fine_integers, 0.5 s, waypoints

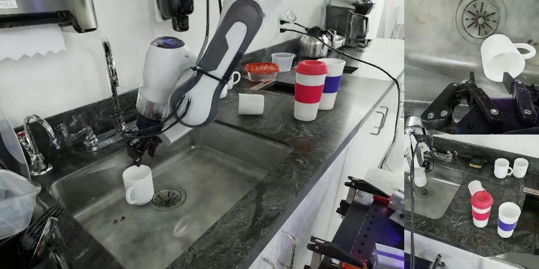R 672 203 -24, 35 7 -94, -16 99 1, 50. Camera 113 582 384, 59 -66 -46, -76 -65 -4
67199,20253,-2435,-2135,27746,591,5018

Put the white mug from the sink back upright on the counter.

68077,20282,-7716,-2075,27701,645,4976
